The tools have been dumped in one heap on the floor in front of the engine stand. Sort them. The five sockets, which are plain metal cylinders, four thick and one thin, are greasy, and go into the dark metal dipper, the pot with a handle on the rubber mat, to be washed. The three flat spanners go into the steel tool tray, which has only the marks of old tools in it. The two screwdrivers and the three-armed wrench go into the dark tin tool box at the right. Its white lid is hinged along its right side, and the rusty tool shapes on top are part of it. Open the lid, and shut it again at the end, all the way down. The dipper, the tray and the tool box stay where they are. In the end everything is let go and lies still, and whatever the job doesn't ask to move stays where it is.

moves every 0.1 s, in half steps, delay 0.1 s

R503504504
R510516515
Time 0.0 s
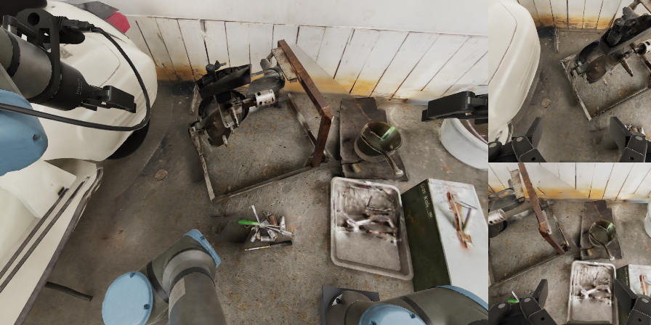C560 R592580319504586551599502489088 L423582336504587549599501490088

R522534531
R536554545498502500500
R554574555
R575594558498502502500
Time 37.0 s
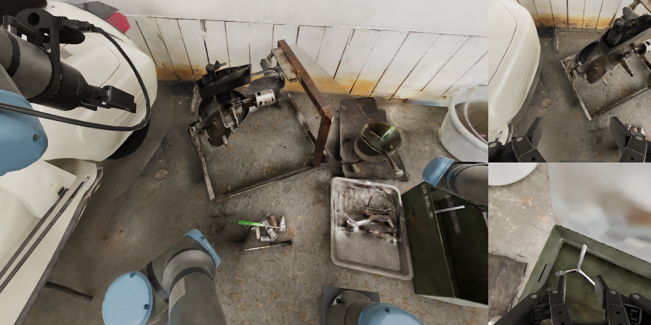C560 R685684315530595506520500402043 L423582336504587549599501490088

hold
R483498508498494500500
R435500527496476503500
R367502548493452507500
R302506559489428512500
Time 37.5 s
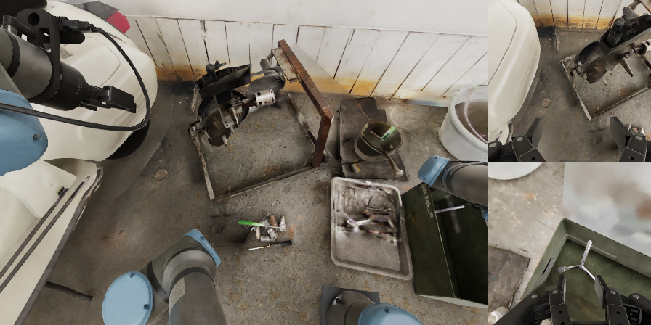C560 R678684318528596507528499404043 L423582336504587549599501490088

R257506553485412512500
R229510529484400512500
R223514497484396512500
R239516467484398514500
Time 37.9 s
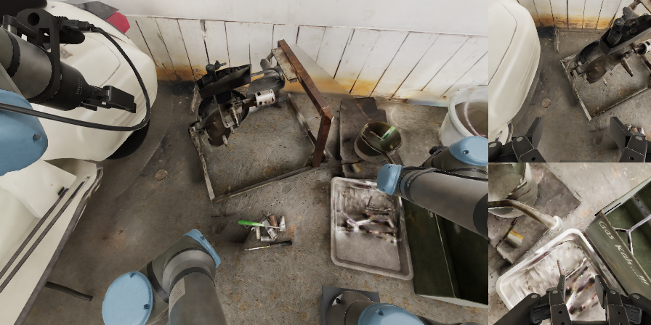C560 R635685326516598511574496433043 L423582336504587549599501490088

R272518442484404512500
R315518432485416510500
R364516436489432508500
R419510454495458505500
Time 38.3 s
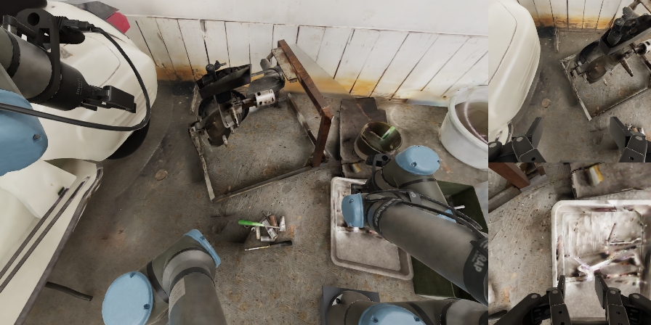C560 R596688317503600507599498485043 L423582336504587549599501490088

R465506477498480502500
R493502491
hold
hold
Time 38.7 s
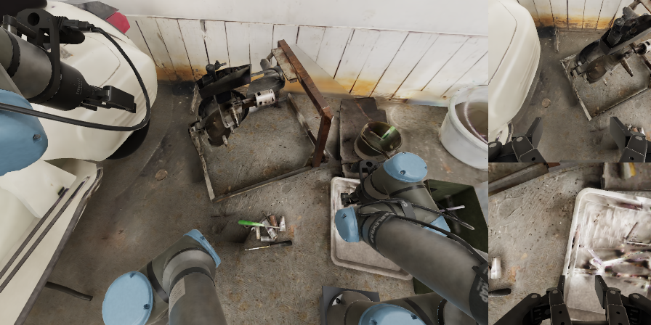C560 R589689313501600506600499499043 L423582336504587549599501490088

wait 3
R487504506498494500500
R449510525494478503500
R391520547491454505500
R333530561489430508500
R284542556487412508500
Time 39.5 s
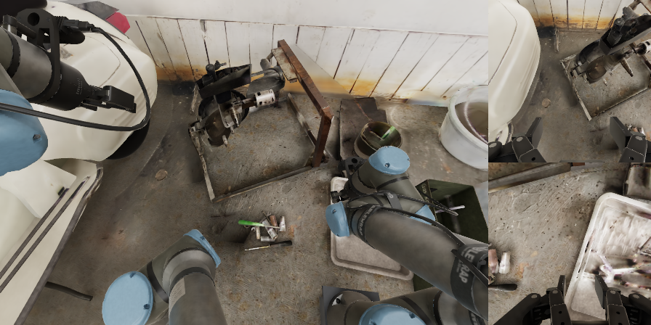C560 R577691317498600502599502516043 L423582336504587549599501490088

R249554536483400510500
R230564504481396511500
R232570472481398511500
R250572445483404508500
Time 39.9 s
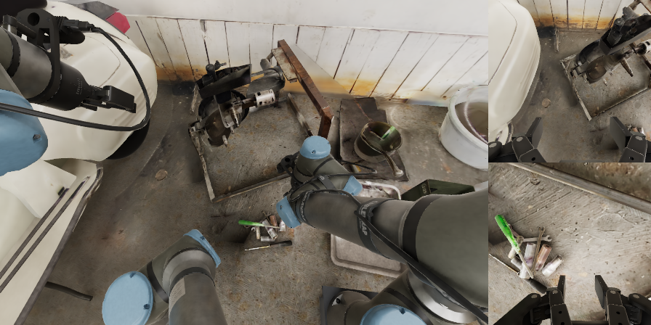C560 R533701322494599489571512569043 L423582336504587549599501490088

R287568430485416508500
R337556429487434506500
R400538447490460503500
R454518474496482501500
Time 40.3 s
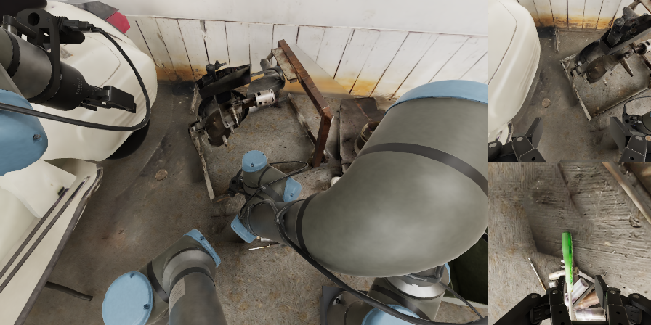C560 R497712311498597478529522593043 L423582336504587549599501490088

R487506494
hold
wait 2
R498510498
R497522494
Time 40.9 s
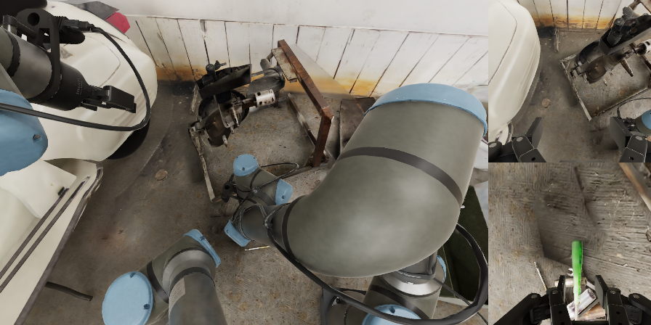C560 R493714309499597476525523594043 L423582336504587549599501490088

R499530492500500498500
R501530492
R501520494
R499518496
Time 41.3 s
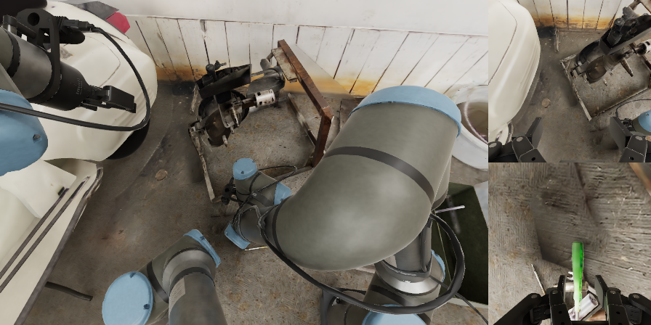C560 R493718308500597476525523594043 L423582336504587549599501490088

R501518494
R501520494
R501518494
R501518496
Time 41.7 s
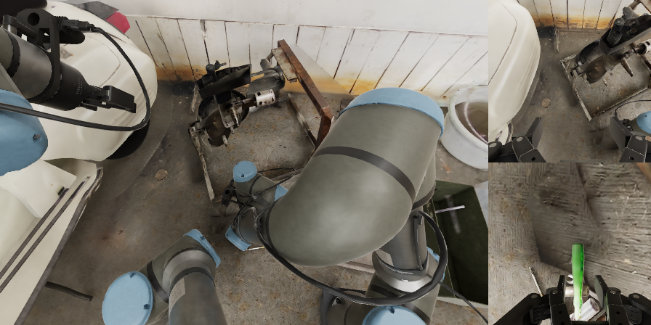C560 R493721307500597477525523594043 L423582336504587549599501490088

R501518494
R501514494
R499512494
R501512496
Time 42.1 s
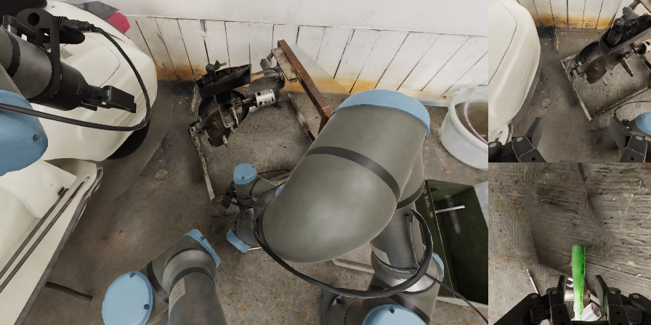C560 R493724306500597477525523594043 L423582336504587549599501490088

R501512496
R499510496
R499510496
R499510496
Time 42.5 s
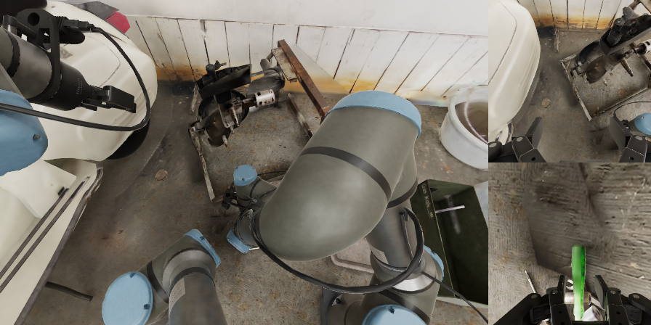C560 R493726306500597477525523594043 L423582336504587549599501490088

R502508498
R502506498
R502506498
R502506498
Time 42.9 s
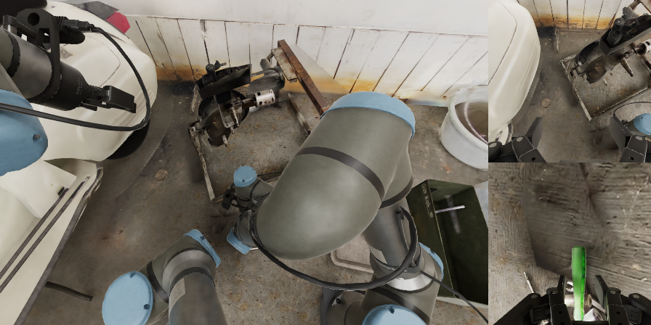C560 R493727306500597477525523594043 L423582336504587549599501490088

R501506496
R499506496
R499508496
R500508498
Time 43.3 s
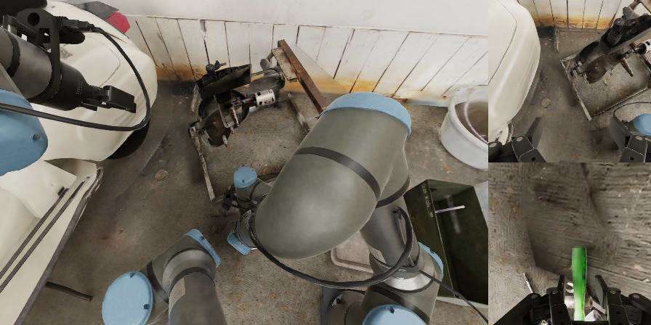C560 R493728305500597476525523594043 L423582336504587549599501490088

R500506498
R500506498
R500506498
R500506498
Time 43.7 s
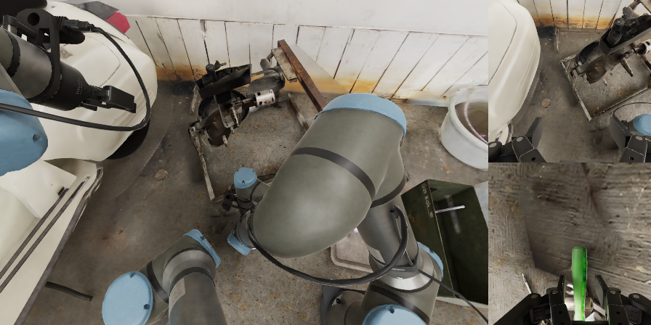C560 R493729305500597476525523594043 L423582336504587549599501490088

hold
hold
hold
hold
R500500498500500500460
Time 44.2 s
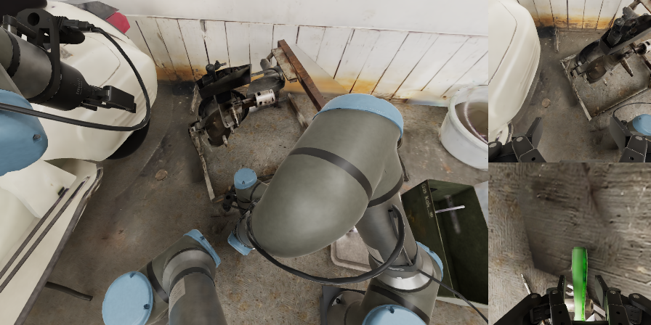C560 R493730305500597476525523594043 L423582336504587549599501490088

R500500500500500500460
R500500500500500500460
R502498500500500500477
R502498500500500500481
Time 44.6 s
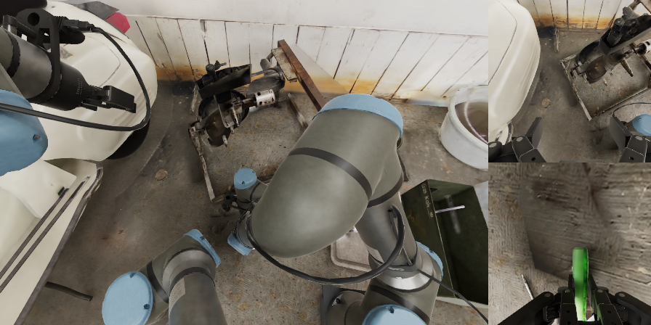C560 R493730305500597476525523594020 L423582336504587549599501490088

R502498500500500500481
R500492502500500500481
R500484502
R499476504
R499472506
R501470508
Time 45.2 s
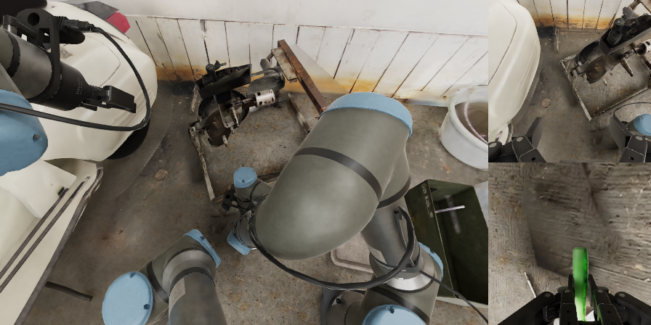C560 R493727305500597476525523594020 L423582336504587549599501490088

R499468508
R499470508
R497470508
R497470508
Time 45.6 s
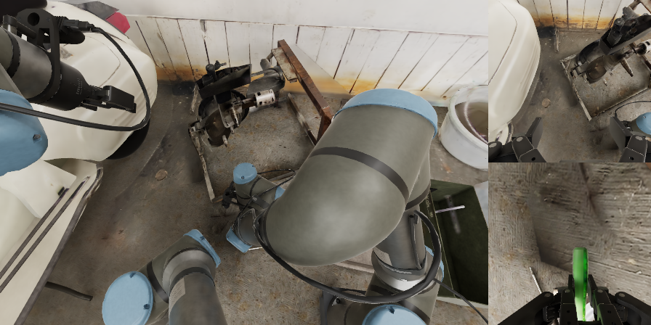C560 R493722306500597476525523594020 L423582336504587549599501490088

R497468508
R499468506
R499468506
R499480504
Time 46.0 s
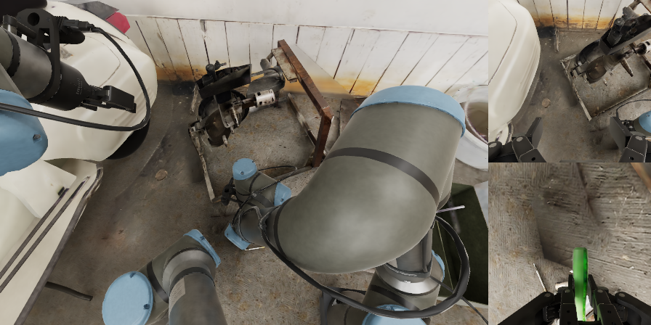C560 R493717307500597476525523594020 L423582336504587549599501490088

R498490502
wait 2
R505498507
R525492521500506500490
R558484541502512502490
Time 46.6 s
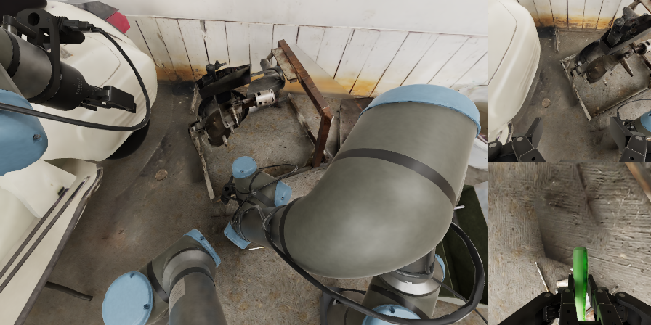C560 R494715308500597476525523594020 L423582336504587549599501490088

R593474560504520501490
R627468570506524501490
R655460574506532501490
R685456568506536501490
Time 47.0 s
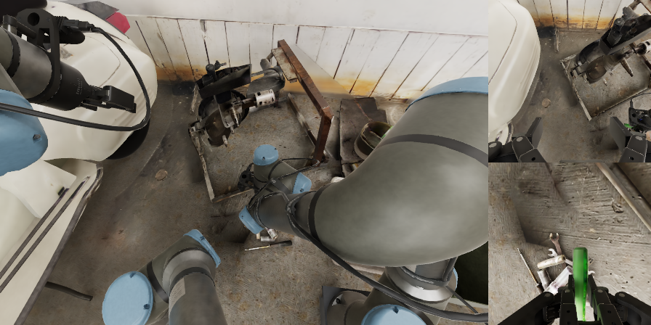C560 R511710318496598479537521591020 L423582336504587549599501490088

R710454558506540501490
R729454539508542499490
R744452515508544499490
R748452486508546497490
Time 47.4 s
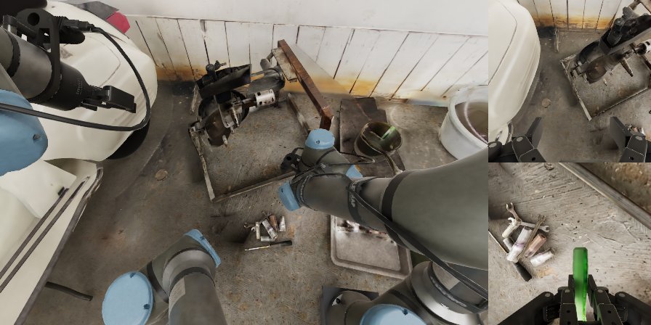C560 R549702328492598485558517580020 L423582336504587549599501490088

R747454458508548497490
R737458431507548495490
R722460407507546495490
R701464390505544493490
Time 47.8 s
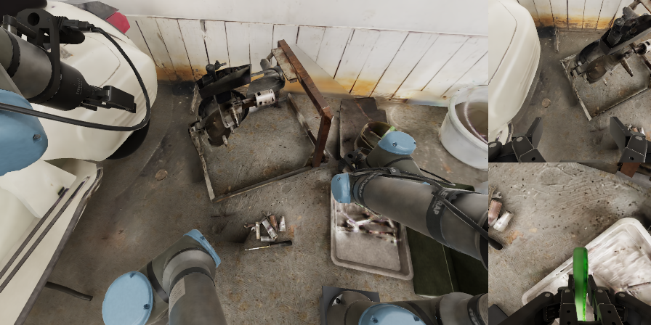C560 R593694320490599492579512560020 L423582336504587549599501490088

R675468377505542493490
R650472371503540494490
R622476372503534495490
R595480384501530496490
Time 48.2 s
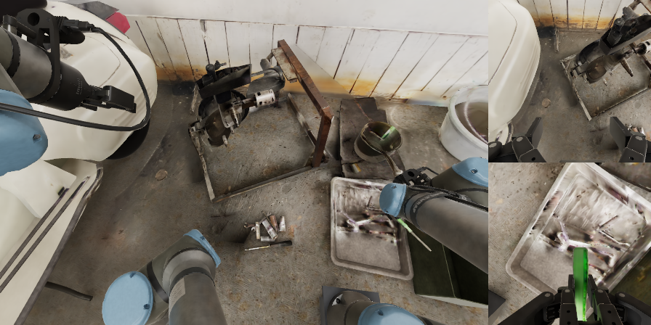C560 R624688299493600498592507537020 L423582336504587549599501490088

R569486402501524496490
R548490423499518496490
R528494452500512498490
R511498478
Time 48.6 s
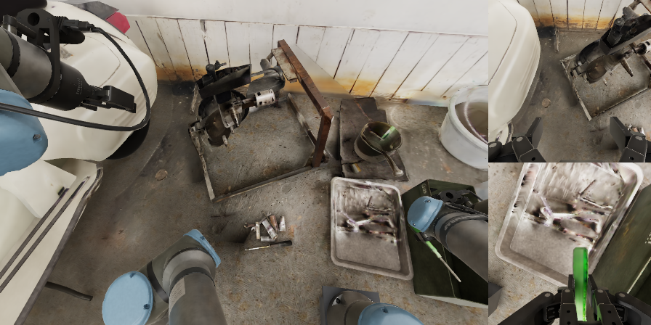C560 R636686282495600499597505524020 L423582336504587549599501490088

R501500494
hold
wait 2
R520496499500504500490
R570488498500514498490
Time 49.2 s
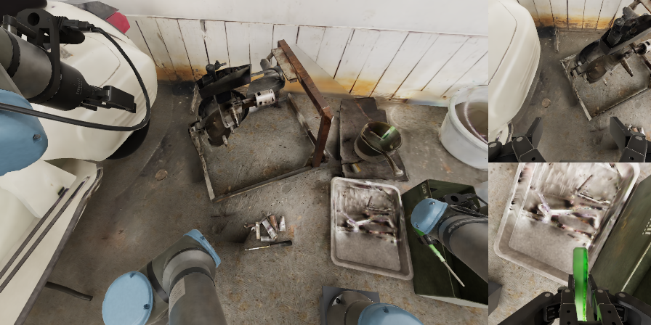C560 R637685280495600499597505522020 L423582336504587549599501490088

R638478491501524496490
R682474473501532494490
R682478457501532494490
R632486458499524494490
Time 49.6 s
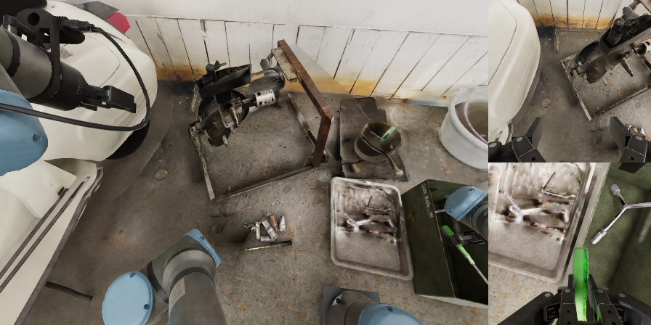C560 R661682278498600500600502507020 L423582336504587549599501490088

R563494475497512496490
R515498492
hold
hold
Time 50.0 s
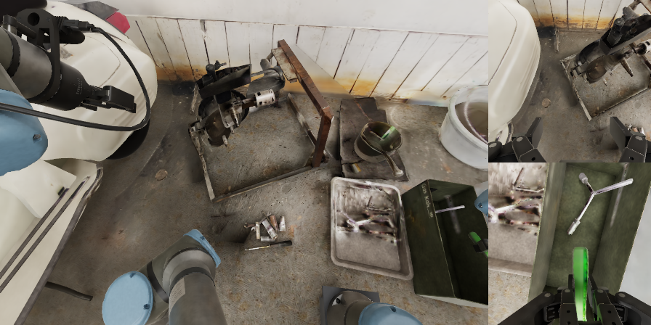C560 R673680273500600499600500499020 L423582336504587549599501490088

hold
R503512504
R503524504
R503532504
R498534500
R498534500
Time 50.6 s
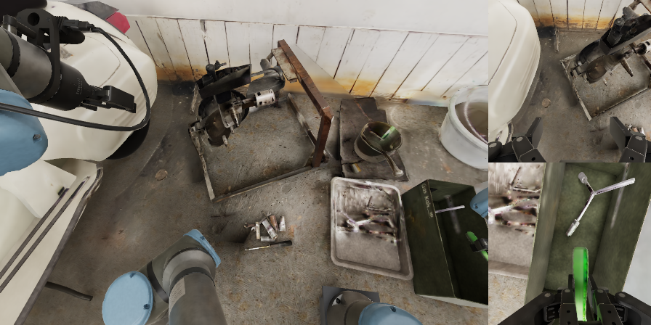C560 R673684274500600500600500499020 L423582336504587549599501490088

R498536498
R498534498
R498534498
R498534498
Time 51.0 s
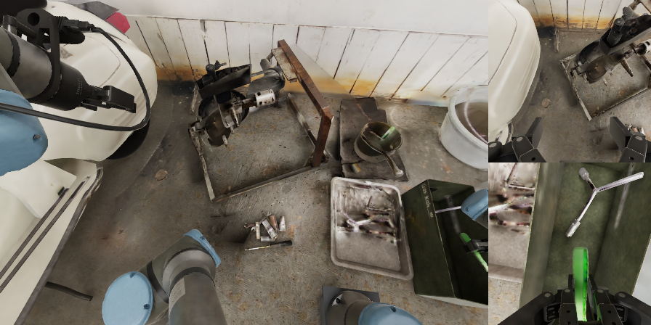C560 R673690274500600500600500499020 L423582336504587549599501490088

R498534498
R498534498
R500534498
R500536498
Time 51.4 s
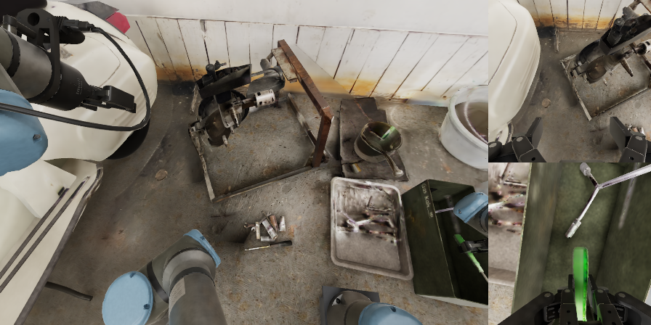C560 R673696274500600500600500499020 L423582336504587549599501490088

R498536498
R498534498
R498534498
R498534498
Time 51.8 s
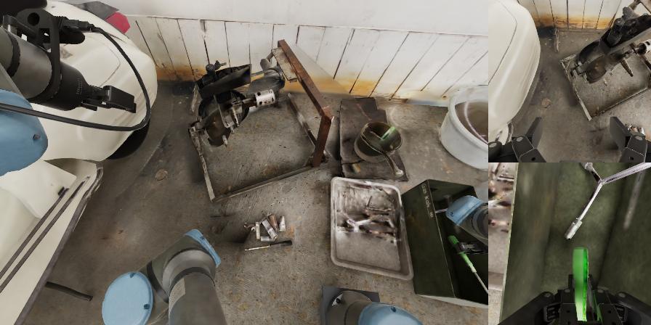C560 R673701274500600500600500499020 L423582336504587549599501490088

R498536498
R498534498
R498534498
R498534498
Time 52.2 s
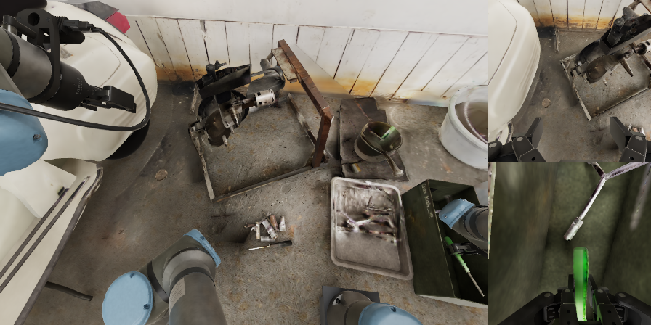C560 R673707274500600500600500499020 L423582336504587549599501490088

R498534498
R498534498
R498534498
R498534498
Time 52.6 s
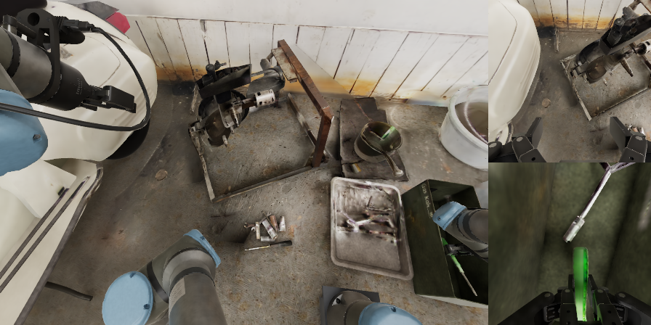C560 R673713274500600500600500499020 L423582336504587549599501490088

R498534498
R498534498
R498534498
R500534498
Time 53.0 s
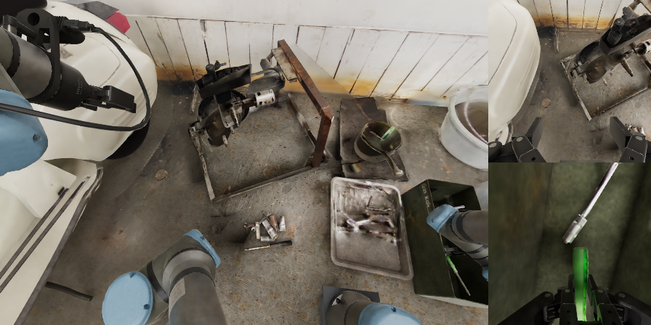C560 R673719274500600500600500499020 L423582336504587549599501490088

R500534498
R500528500
R500524498
R500514500
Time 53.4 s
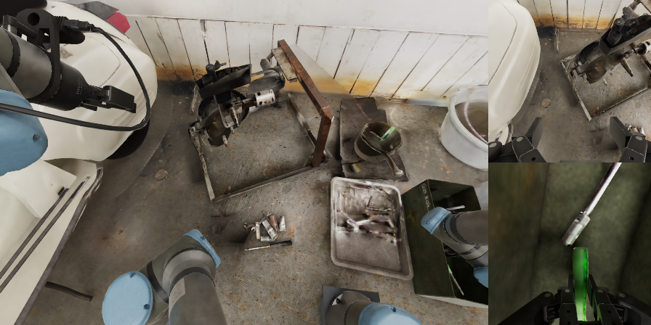C560 R673724274500600500600500499020 L423582336504587549599501490088

R500512500
R500506500500500500516
R500504500500500500516
R500500500500500500516
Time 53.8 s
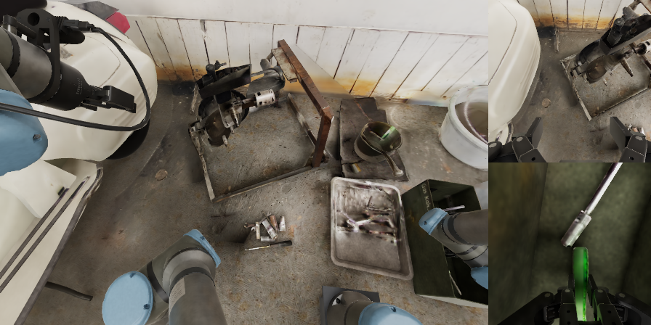C560 R673726274500600500600500499024 L423582336504587549599501490088

R500500500500500500506
R500494500
R500488500
R500476500
